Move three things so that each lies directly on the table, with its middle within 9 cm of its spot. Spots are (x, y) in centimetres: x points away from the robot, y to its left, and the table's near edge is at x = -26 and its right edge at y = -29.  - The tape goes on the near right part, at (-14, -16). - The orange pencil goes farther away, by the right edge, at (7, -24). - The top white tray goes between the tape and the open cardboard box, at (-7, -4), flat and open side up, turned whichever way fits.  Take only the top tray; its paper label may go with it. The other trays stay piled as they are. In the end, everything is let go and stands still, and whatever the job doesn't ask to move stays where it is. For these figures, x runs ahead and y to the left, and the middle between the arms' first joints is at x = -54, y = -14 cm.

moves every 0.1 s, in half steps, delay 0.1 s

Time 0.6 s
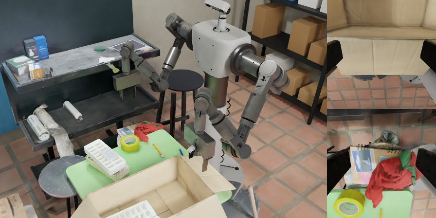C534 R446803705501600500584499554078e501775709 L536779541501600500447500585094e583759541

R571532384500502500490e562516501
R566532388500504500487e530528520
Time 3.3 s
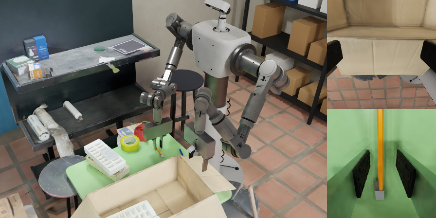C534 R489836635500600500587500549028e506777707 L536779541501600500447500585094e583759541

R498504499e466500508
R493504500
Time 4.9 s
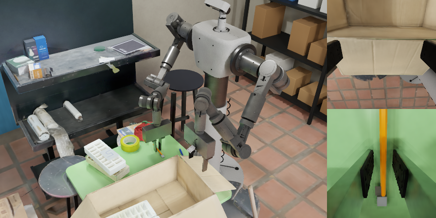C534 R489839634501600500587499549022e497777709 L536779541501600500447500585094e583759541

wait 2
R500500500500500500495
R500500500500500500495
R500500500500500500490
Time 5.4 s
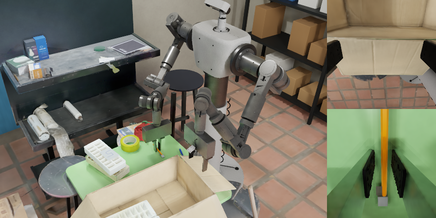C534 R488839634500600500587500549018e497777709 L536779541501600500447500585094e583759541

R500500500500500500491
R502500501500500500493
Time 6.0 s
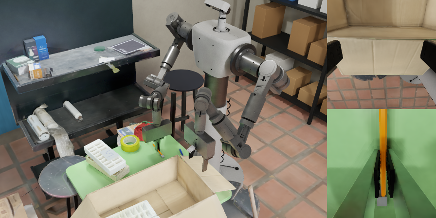C534 R489839634501600500587499549006e497777709 L536779541501600500447500585094e583759541

R500472500500500500505
R500444500
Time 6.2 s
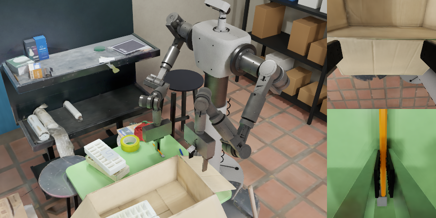C534 R489837635501600500587499549006e496776709 L536779541501600500447500585094e583759541

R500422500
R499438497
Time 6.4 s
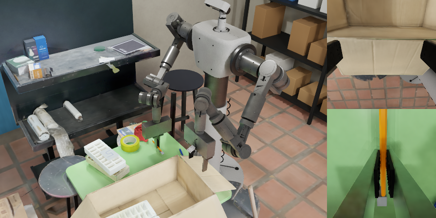C534 R488829635500600501588499548006e495774707 L536779541501600500447500585094e583759541

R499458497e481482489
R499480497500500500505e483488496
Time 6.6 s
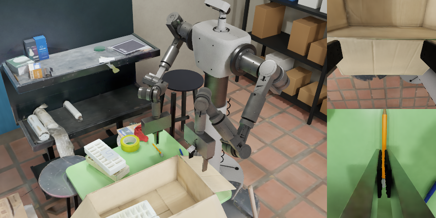C534 R489824635501600500588499548002e493772706 L536779541501600500447500585094e583759541

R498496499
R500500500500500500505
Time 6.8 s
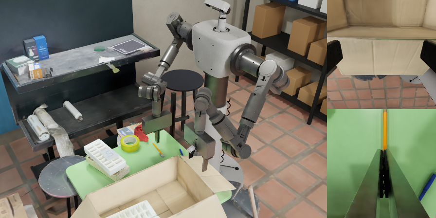C534 R488823634501600500587500549000e493772706 L536779541501600500447500585094e583759541

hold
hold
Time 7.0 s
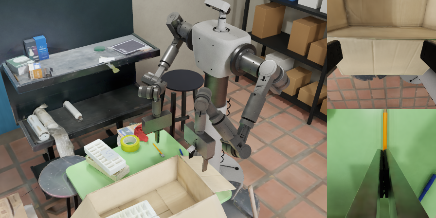C534 R488823634501600500587500549000e493772706 L536779541501600500447500585094e583759541

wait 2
R500512500500500500514
R502522501500500500507
R502532501500500500504
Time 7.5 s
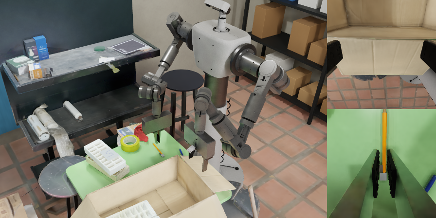C534 R489825634501600500587499549007e493773706 L536779541501600500447500585094e583759541

R502538501500500500505
R503540502500500500510
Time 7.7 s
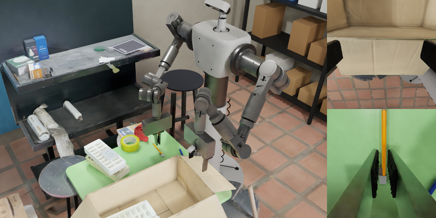C534 R489829634501600500587499549012e494774707 L536779541501600500447500585094e583759541

R503540502500500500508
R502538501500500500508e493508510
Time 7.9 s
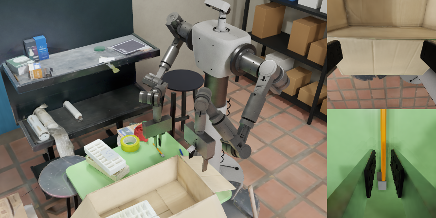C534 R489834635501600500587499548020e494775709 L536779541501600500447500585094e583759541

R502534501500500500506e489506509
R499522502
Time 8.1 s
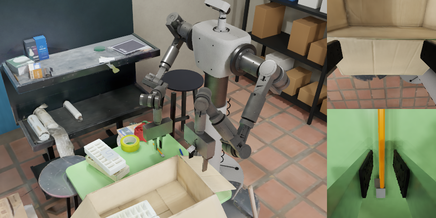C534 R490838635501600500587499549025e494776710 L536779541501600500447500585094e583759541

R499514502
R500506500500500500495
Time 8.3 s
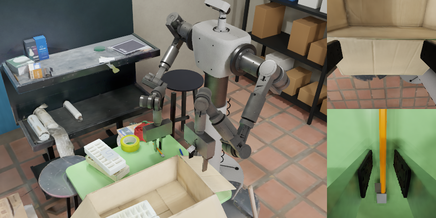C534 R489839635500600500587500548025e493776710 L536779541501600500447500585094e583759541

R500500500500500500495
R500500500500500500490
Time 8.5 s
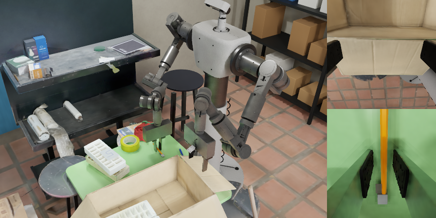C534 R489839635500600500587500548022e493776710 L536779541501600500447500585094e583759541

R502500501500500500490e490496501
R500500500500500500492e490496501
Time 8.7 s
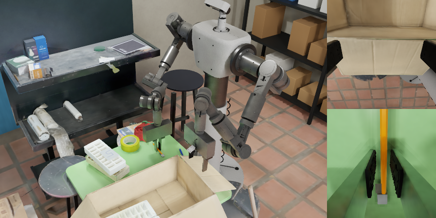C534 R489839635500600500587500548014e493776710 L536779541501600500447500585094e583759541

R498500499500500500493
R500500500500500500495
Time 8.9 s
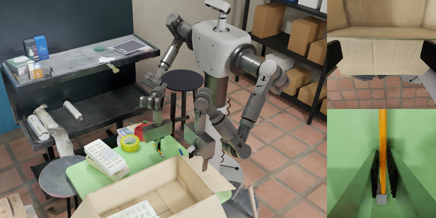C534 R489839635500600500587500549007e492776710 L536779541501600500447500585094e583759541

R492500504500502500495
R497496501500500500495
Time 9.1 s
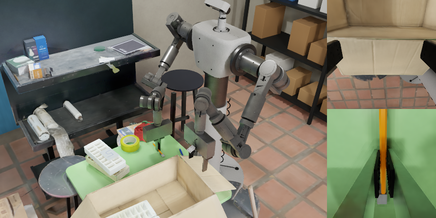C534 R489839635501600500587500549006e492776710 L536779541501600500447500585094e583759541

R500498500500500500495
R500500500500500500505
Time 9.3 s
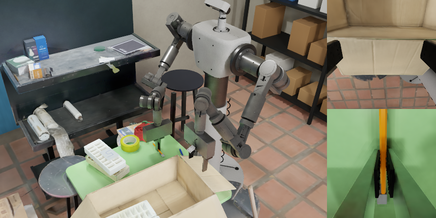C534 R489839635501600500587500549006e492776710 L536779541501600500447500585094e583759541

hold
hold
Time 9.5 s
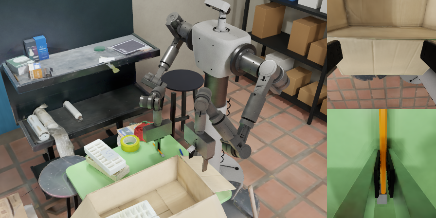C534 R489839635501600500587500549006e492776710 L536779541501600500447500585094e583759541

R500486500
R500472500
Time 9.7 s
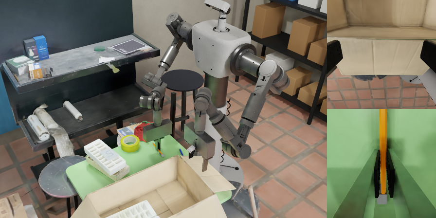C534 R489838635501600500587499549006e492776710 L536779541501600500447500585094e583759541

R500446500
R501424498
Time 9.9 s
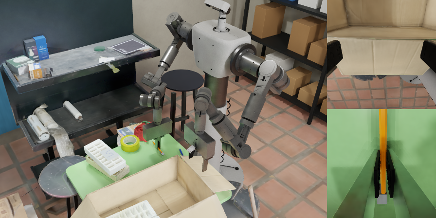C534 R489833635501600501587499549006e491774709 L536779541501600500447500585094e583759541

R499436497
R501458498
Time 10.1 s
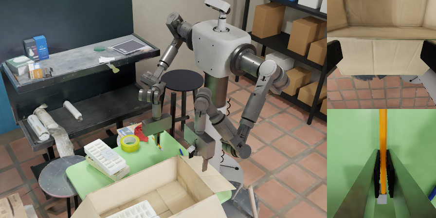C534 R488825635500600500587500549006e490773708 L536779541501600500447500585094e583759541

R500480500
R500494500
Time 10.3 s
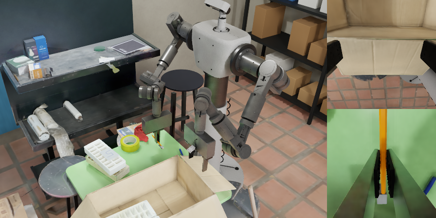C534 R489823635500600500587499549006e489772707 L536779541501600500447500585094e583759541

hold
hold
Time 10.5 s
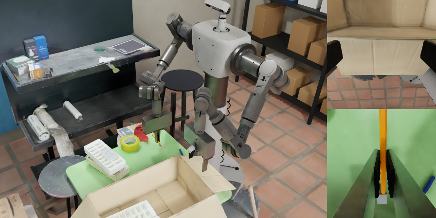C534 R489823635500600500587499549006e489771707 L536779541501600500447500585094e583759541

R486500493
R472500488498500503500
R439498476495496511500
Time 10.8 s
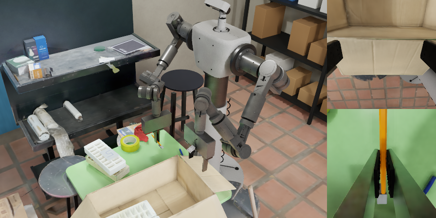C534 R487823634500600500587500549006e488770706 L536779541501600500447500585094e583759541

R411500467493494514500
R386500458492494516500
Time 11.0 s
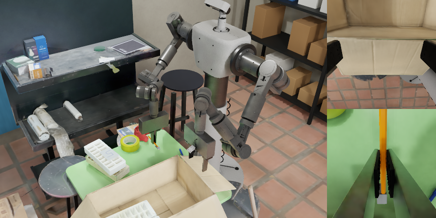C534 R478823630495600497586506551006e485768706 L536779541501600500447500585094e583759541

R375500452489494517500
R375498452488494518500
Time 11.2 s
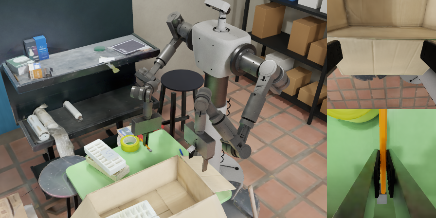C534 R465823625489599493584513553006e480765705 L536779541501600500447500585094e583759541

R373500453489494519500e482470488
R400522462491496513500e498482489
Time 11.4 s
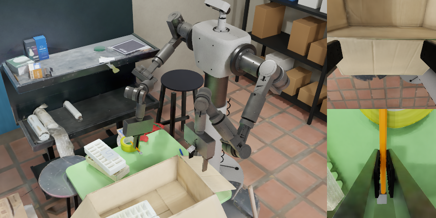C534 R450824620482598488581522554006e478762705 L536779541501600500447500585094e583759541

R430544472493498510500
R464554485497498505500
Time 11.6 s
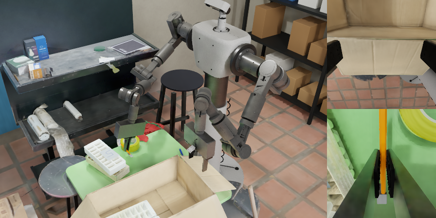C534 R442828617479597486580526554006e477761704 L536779541501600500447500585094e583759541

R492558497
R503544499
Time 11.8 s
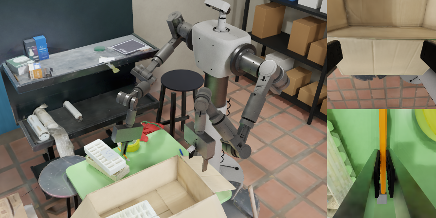C534 R440834617477596485580527554006e478761704 L536779541501600500447500585094e583759541

R502530501
R500512500500500500514
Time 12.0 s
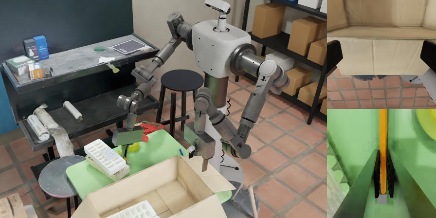C534 R441837617478596485580527554006e478762704 L536779541501600500447500585094e583759541

R500504500500500500511
hold
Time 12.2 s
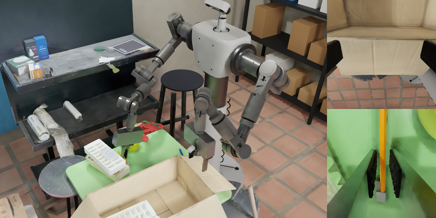C534 R441838617478596485580527554018e479762704 L536779541501600500447500585094e583759541

hold
hold
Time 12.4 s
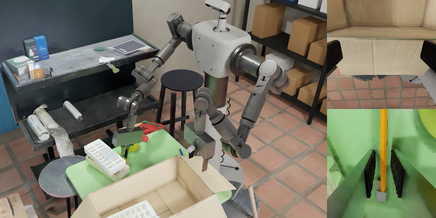C534 R441838617478596485580527554018e479762704 L536779541501600500447500585094e583759541

hold
hold
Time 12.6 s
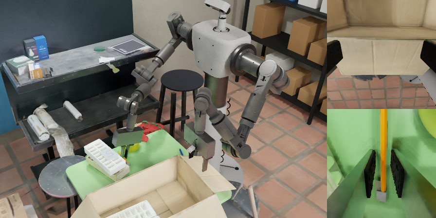C534 R441838617478596485580527554018e479762704 L536779541501600500447500585094e583759541

R498482499
R500466500
R505430511501500498500
